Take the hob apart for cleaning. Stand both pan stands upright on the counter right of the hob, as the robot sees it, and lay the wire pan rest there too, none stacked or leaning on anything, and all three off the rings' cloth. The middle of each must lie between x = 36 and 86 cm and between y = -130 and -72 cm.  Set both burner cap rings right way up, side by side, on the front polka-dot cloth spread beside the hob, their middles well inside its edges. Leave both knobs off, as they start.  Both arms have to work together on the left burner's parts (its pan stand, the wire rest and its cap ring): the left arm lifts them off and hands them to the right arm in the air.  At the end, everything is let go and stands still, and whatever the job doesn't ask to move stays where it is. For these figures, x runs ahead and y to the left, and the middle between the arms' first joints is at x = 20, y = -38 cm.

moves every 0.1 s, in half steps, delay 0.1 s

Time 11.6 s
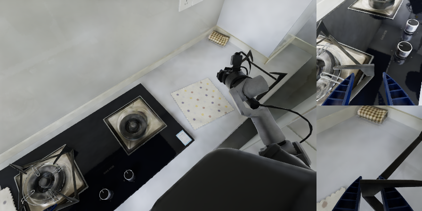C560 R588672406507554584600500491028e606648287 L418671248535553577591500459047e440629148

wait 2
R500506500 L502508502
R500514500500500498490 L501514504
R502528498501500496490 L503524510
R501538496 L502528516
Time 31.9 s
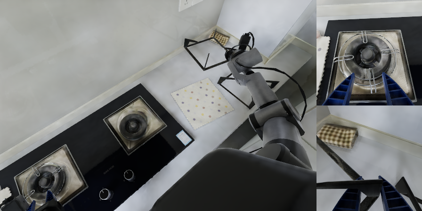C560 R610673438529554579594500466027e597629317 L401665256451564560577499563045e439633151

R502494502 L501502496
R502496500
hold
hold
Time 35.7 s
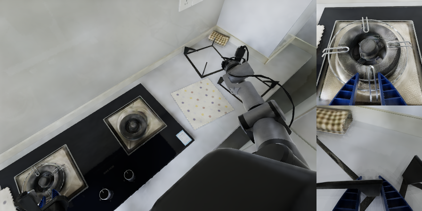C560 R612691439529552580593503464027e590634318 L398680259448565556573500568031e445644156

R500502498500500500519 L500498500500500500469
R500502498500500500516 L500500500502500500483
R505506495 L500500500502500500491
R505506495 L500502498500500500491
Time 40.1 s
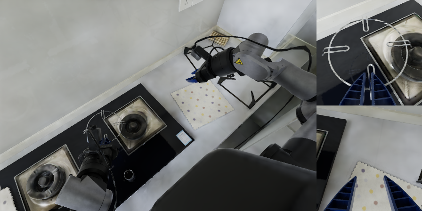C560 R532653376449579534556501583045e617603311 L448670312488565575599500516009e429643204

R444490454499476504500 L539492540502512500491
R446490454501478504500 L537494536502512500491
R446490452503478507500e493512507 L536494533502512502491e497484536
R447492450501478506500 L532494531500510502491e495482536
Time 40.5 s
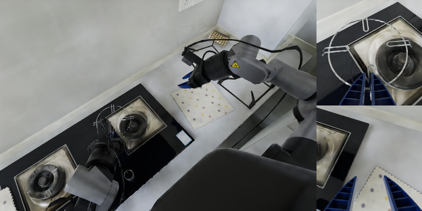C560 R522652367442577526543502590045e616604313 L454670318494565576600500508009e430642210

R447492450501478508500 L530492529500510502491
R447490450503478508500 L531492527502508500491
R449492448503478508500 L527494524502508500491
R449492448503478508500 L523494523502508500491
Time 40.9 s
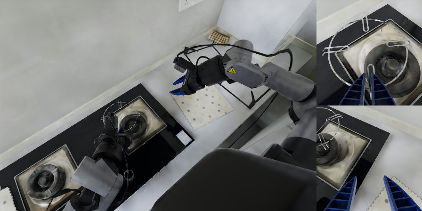C560 R512650357434573518528502596045e614607314 L459669323498565576600500503009e430641215

R450492451503480510500 L521494521502506500491
R452492451503480510500 L523494520500506502491
R456494455503482508500 L522494519500506502491e499484522
R459496460503484508500 L520494517502506500491e497484520
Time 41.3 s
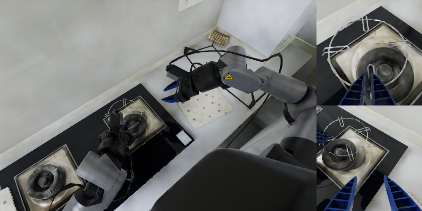C560 R502649348428568510515502599045e612610315 L464669326501565576600499499009e431640218

R462502468503486508500 L514494514502506500491
R465508475501488506500 L512496514
R468512481501492504500 L512494514500504502491
R469512488502494502500 L516494512
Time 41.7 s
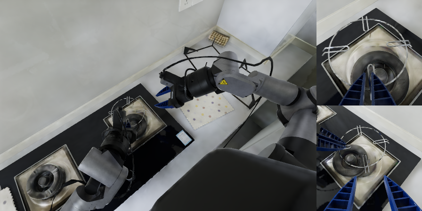C560 R497650344425566506509500600045e610613316 L465669328503565576600499497009e431639220

R473514488 L512494512502504502491
R477512493 L512494512
R486508496 L507492509
R488506498500498502500 L509492509502504500491
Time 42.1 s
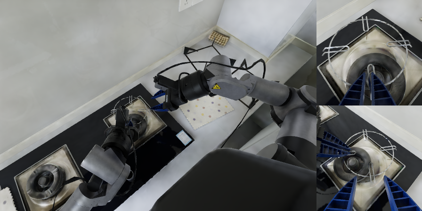C560 R492653342424565505507500600045e606615318 L467669329504565576600500495009e432639222

R486508500 L507494509
R488508498 L507494507
R490506499 L505494505
R492508501 L503494505
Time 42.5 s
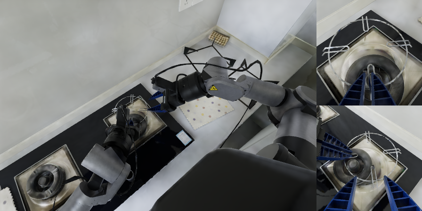C560 R490654342424565505506500600045e605617318 L468669330505565576600499495009e432639222

R492508501 L503494505
R490508499 L503494505
R490506501 L502496502
R492504499
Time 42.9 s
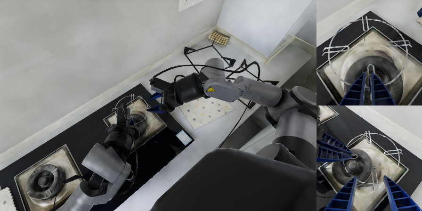C560 R489656342424565505506500600045e604618319 L468669330505564577600500494009e432638223

Le495490503
Le495490503
hold
hold
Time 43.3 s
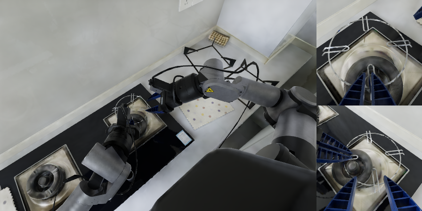C560 R488656342424565505506500600045e603618319 L468669330505564577600500494009e432638223

hold
R496508501500500500485
R493514505500498500485
R489522507500498500492
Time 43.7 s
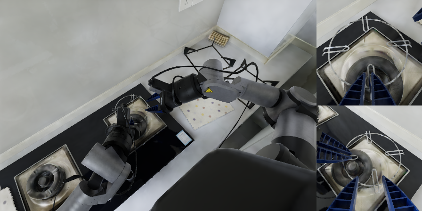C560 R487658343424565504506500600031e602620319 L468669330505564577600500494009e431638223

R487526506
R487526504
R487524504
R492514503
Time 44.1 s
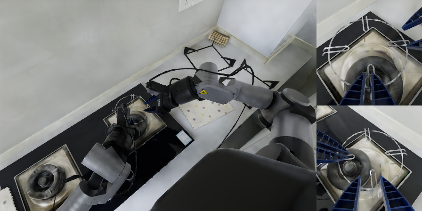C560 R485662344424565504506500600031e600622319 L468669330505564577600500494009e431637223

R494514501
R496514501
R496514499
R496512501
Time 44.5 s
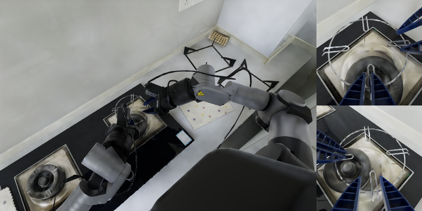C560 R484665344424565504505500600031e599624319 L468669330505564577600500494009e431637223

R496512501
R498510502
R498510502
R496512501
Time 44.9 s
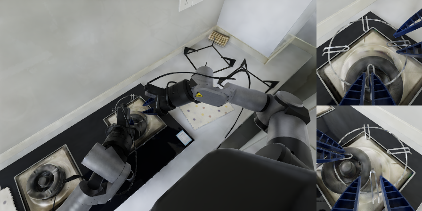C560 R483667344424565504506500600031e598625319 L468669330505564577600500494009e431637223

R498508500
hold
hold
hold
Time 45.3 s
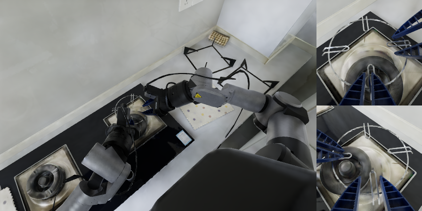C560 R483668344424565504505500600031e598626319 L468669330505564577600500494009e431637223

R500502500500500500469
R500502500500500500469
R500502500500500500482
R502502500500500500491
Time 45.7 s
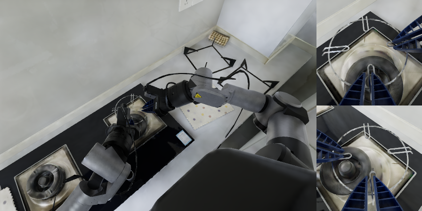C560 R483668344424565504505500600009e598626319 L468669330505564577600500494009e431637223

R502502500500500500492
R500500500500500500492
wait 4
L500500502500500500522
L500500502500500500522
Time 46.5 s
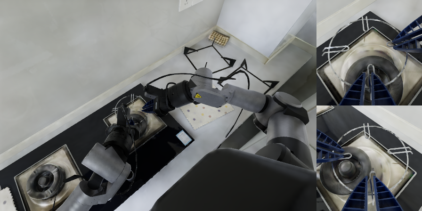C560 R483668344424565504505500600009e598626318 L468669330505564577600500494021e431637223

L500500500500500500517
hold
hold
hold
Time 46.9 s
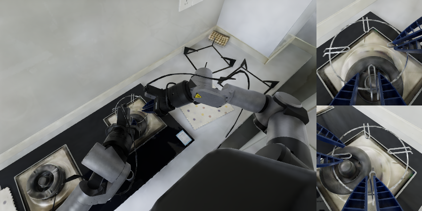C560 R483668344424565504505500600009e598626318 L468669330505564577600500494030e431637223

hold
L501492496
L501486494
L499476492
L498468488
R503502507 L495456481
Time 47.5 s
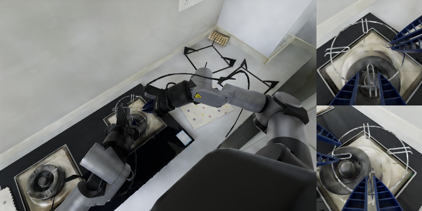C560 R483668344424564504505500600009e598626318 L469663328505564576600499494030e429635222

R507502511 L492450473
R510504518 L475458464
R511504522 L460472458500498500500e462468456
R516506529 L446494456498496498500e462474442
